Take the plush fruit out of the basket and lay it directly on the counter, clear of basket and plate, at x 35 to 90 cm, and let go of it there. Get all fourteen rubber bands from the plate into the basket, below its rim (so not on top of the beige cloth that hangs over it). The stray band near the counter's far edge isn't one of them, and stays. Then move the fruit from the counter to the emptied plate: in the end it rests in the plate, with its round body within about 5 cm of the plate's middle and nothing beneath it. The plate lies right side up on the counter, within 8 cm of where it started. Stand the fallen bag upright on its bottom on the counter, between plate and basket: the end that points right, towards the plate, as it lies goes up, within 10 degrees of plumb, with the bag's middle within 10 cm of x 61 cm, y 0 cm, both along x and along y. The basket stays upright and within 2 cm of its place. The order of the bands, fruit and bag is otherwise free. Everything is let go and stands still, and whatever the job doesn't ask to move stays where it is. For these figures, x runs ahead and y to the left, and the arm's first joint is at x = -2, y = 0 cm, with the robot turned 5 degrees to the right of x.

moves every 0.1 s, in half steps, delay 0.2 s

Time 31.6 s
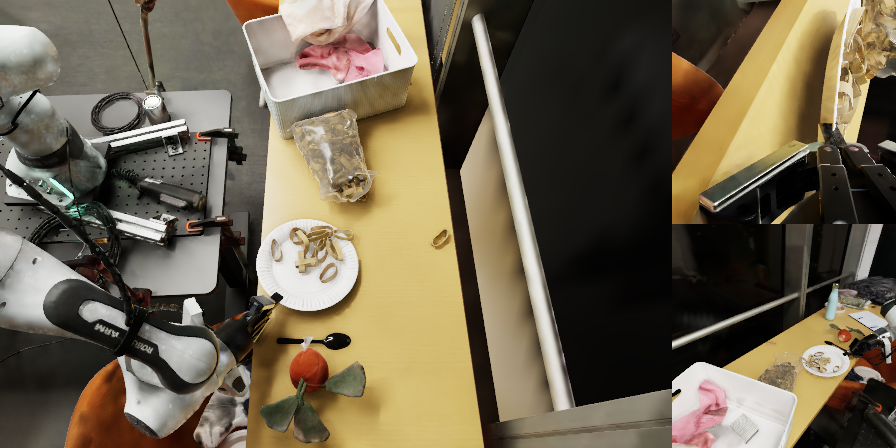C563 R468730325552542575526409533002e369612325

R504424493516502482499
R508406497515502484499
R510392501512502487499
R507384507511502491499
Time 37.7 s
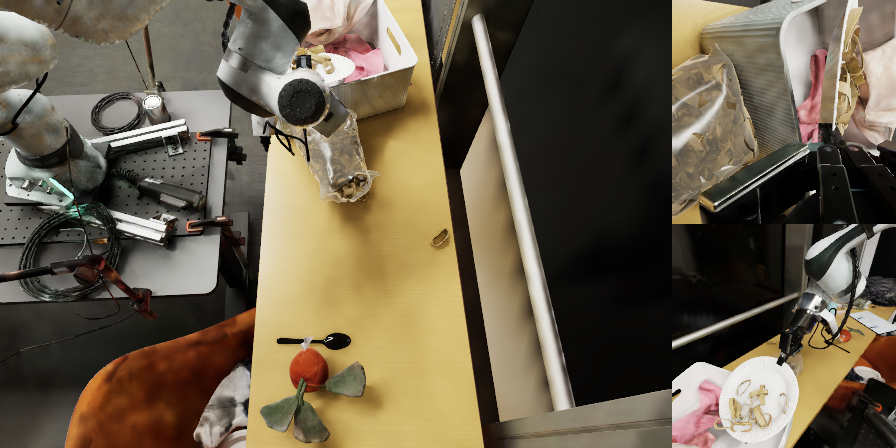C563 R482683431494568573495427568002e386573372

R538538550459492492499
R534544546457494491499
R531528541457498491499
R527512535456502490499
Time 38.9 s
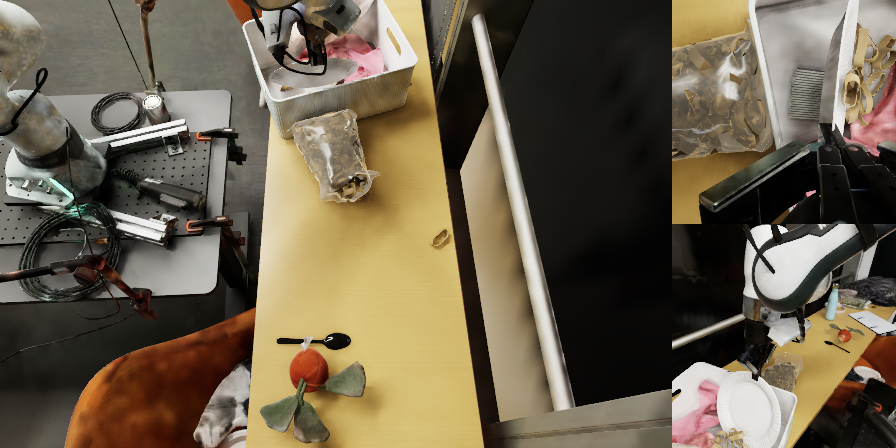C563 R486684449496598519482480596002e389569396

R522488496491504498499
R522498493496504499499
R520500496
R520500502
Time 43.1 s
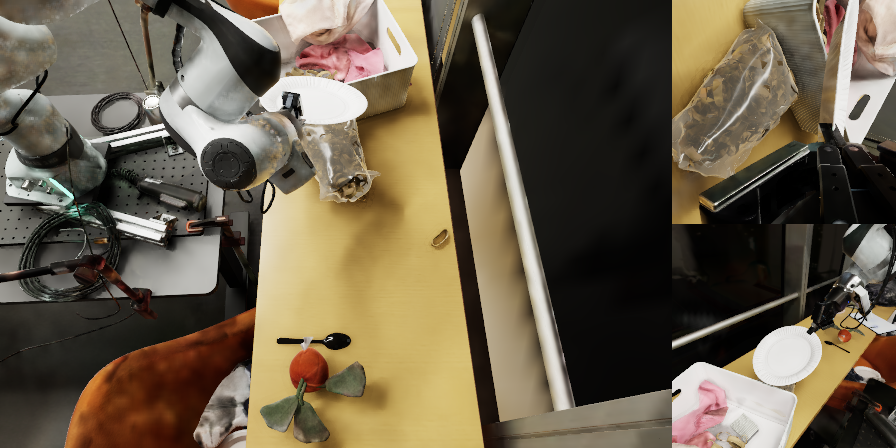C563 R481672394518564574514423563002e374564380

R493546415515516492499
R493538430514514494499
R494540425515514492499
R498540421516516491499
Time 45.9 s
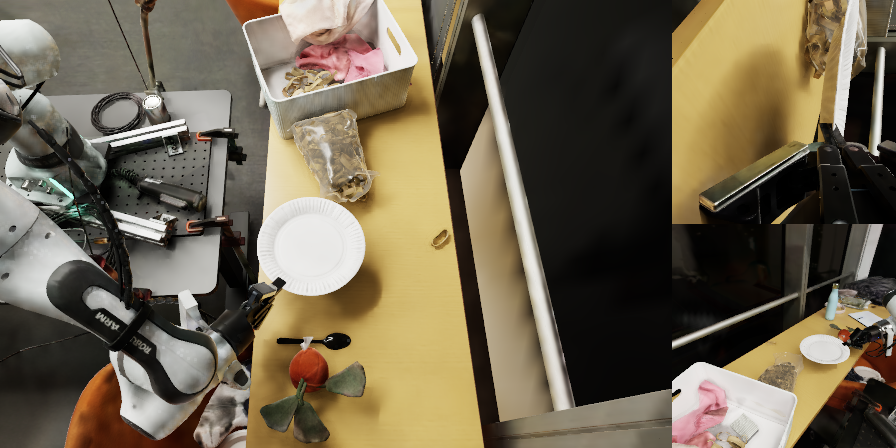C563 R471716329553532578519405526002e379604332

R502572483486504506499
R502566483482502508499
R502558486479502511499
R502554486478502513499
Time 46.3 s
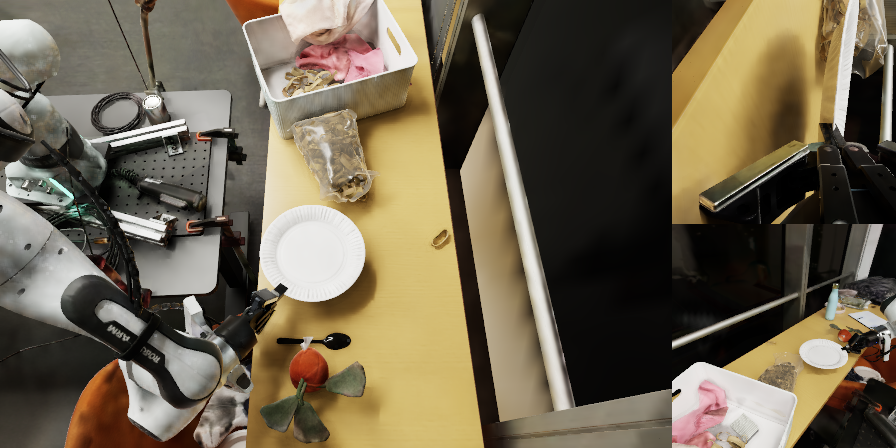C563 R471723328553534578520406528002e380609331

R499550486478502513499
R495542488479502511499
R492538488480504514499
R489534488478504515499
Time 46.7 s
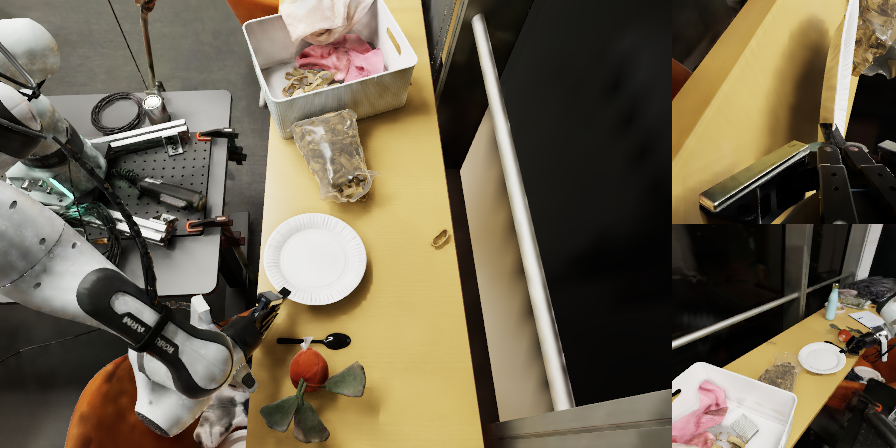C563 R473728328551542575524409534002e382609332

R487532488478504515499
R484526491482504514499
R481528491485504514499
R480532490487504512499
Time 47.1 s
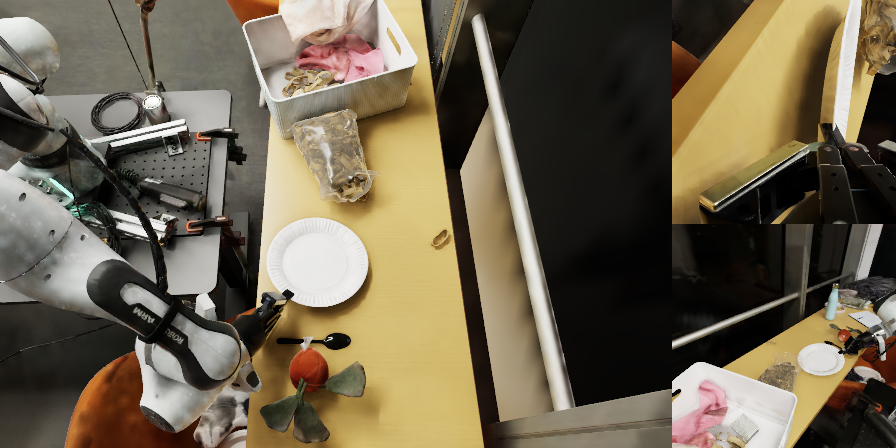C563 R474729327550546573525411539002e384608333

R480534490489506512499
R478534491489506512499
R478534491489506512499
R480530490489504509499
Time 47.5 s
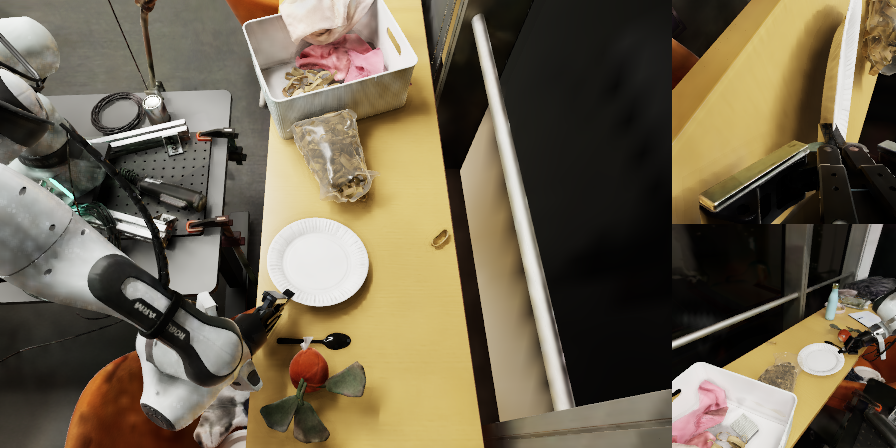C563 R474729327550548572526412540002e384607334

R484522491491502508498
R490512491493502505498
R494506492
R497502495
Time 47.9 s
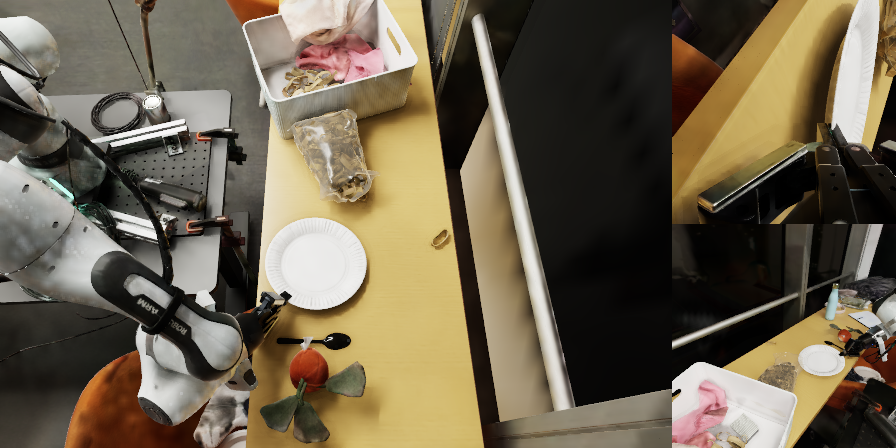C563 R472732327549552570530415543004e384606335

hold
hold
hold
R504498501
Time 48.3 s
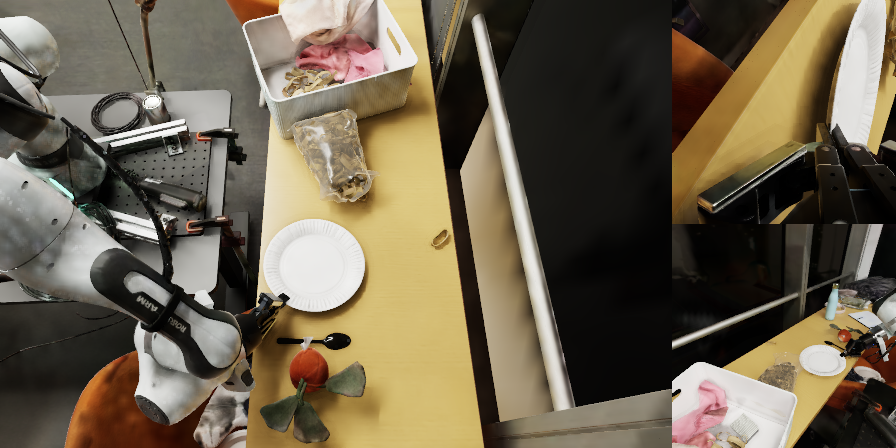C563 R471733326549554569531416544004e384605335

R504498501
R504498501
R504498501
R504498501
R504498501
R503498500501500499519
R503498500501500499519
R501498499501500499517
R501496499503500497508
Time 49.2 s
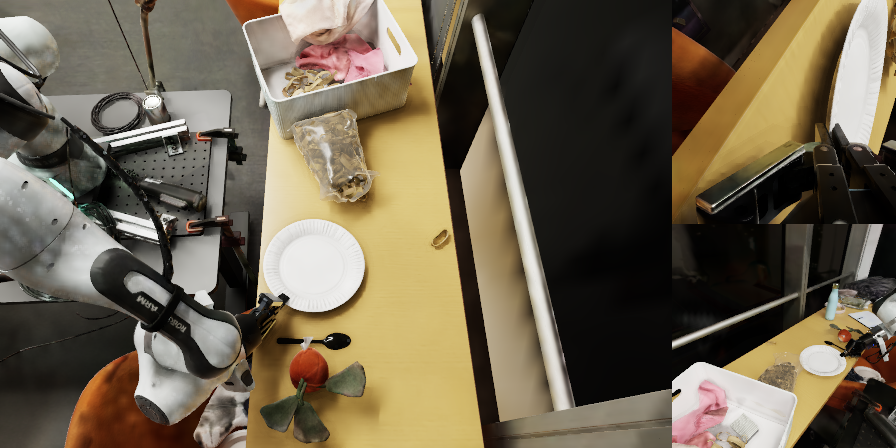C563 R471733326549554568531416545015e384605335

R492496485
R481494470
R477456460
R473416455
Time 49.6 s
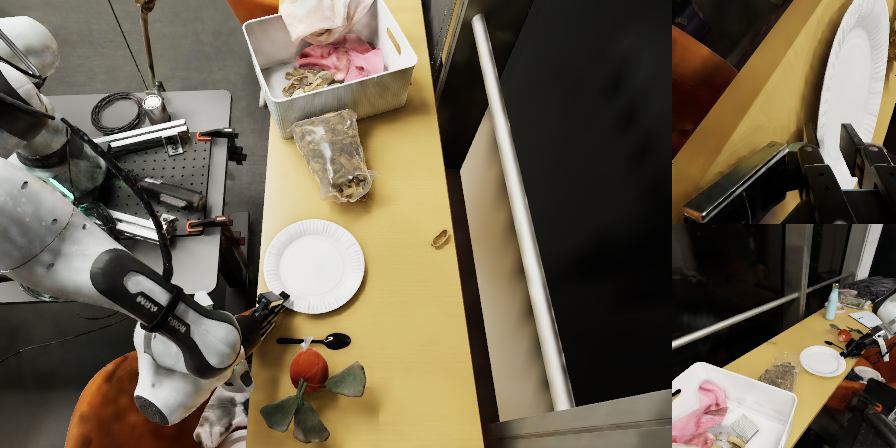C563 R470734325548555568532417545023e384605335

R488392481508502509500
R500382508510506525500
R514406542511508539500
R521434570511510548500
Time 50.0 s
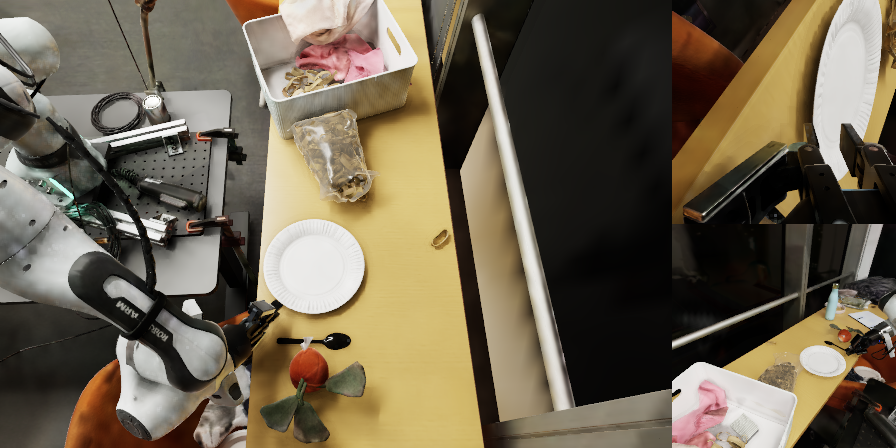C563 R468727319549556567534417544023e382602336

R522460584511510553500
R520476582510512555500
R520484574509514556500
R519486566506514556500
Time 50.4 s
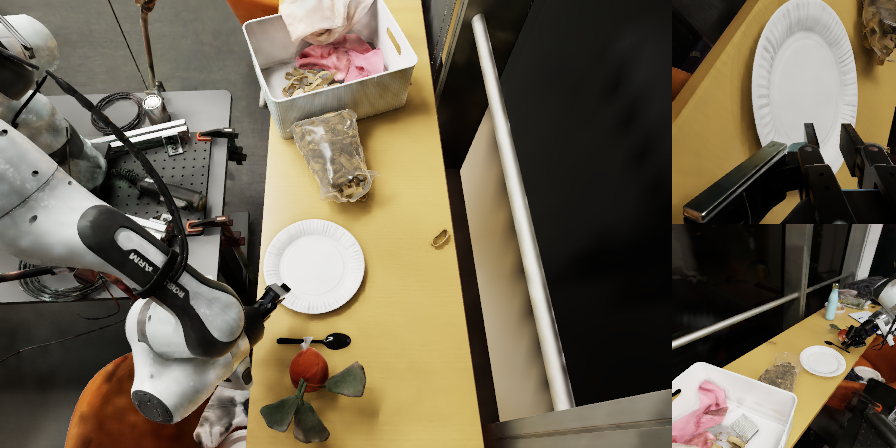C563 R473718328537563569557426537023e386594343

R519484563506516556500
R523482561507516555500
R527480559507516555500
R529480558509514556500
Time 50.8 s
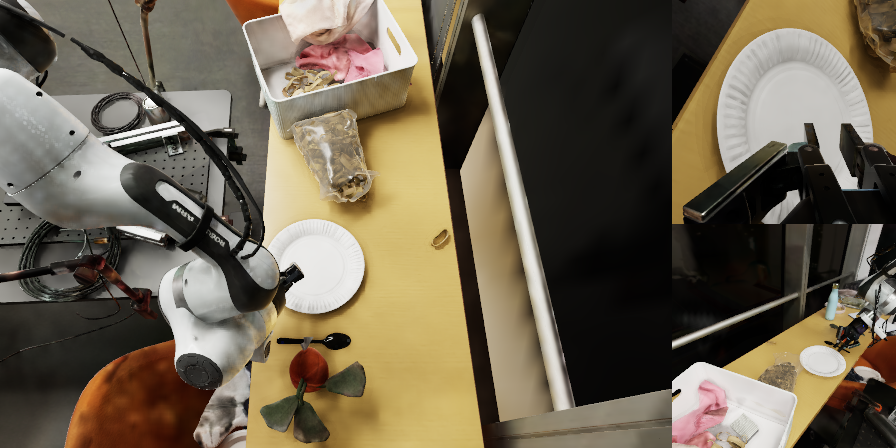C563 R476718337525568569575442531023e391592349

R527478559512514556500
R530480559512514556500
R530484559512514556500
R532490558513514557500
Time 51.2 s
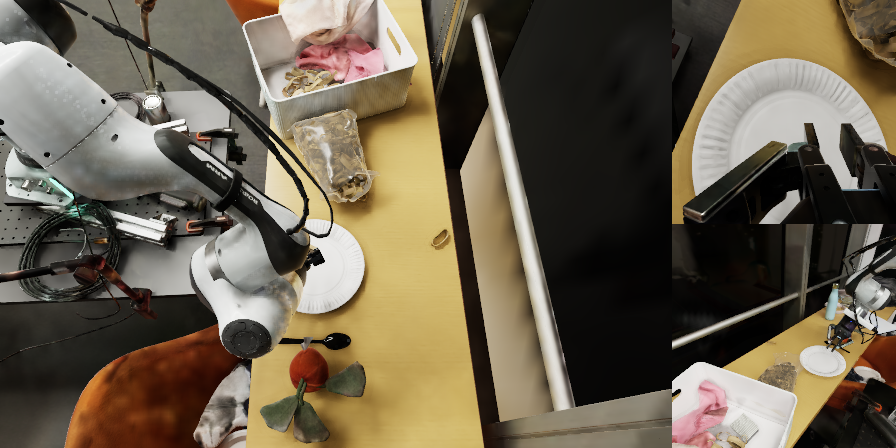C563 R481715348510572569592467522023e397593355

R533492559513514557500
R534492558513514557500
R534492558513514557500
R536492556513512557500
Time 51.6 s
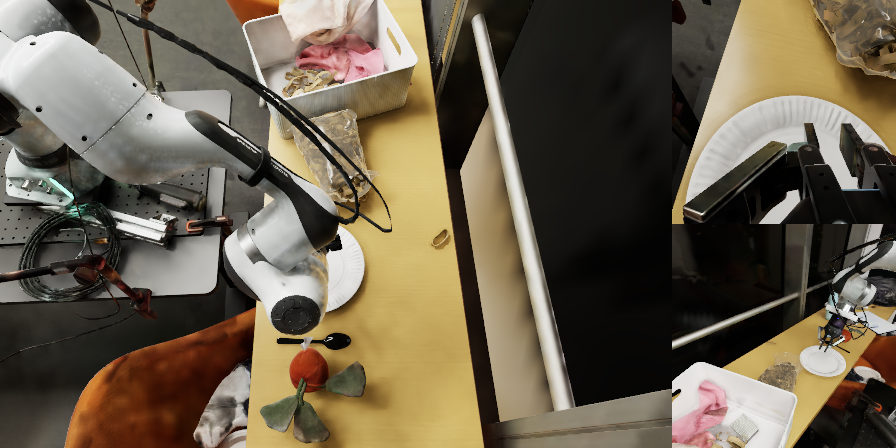C563 R485714357498571571598489514023e403596359

R526494537511508542500
R524494533511506539500
R521492530510506536500
R520490529510508536500
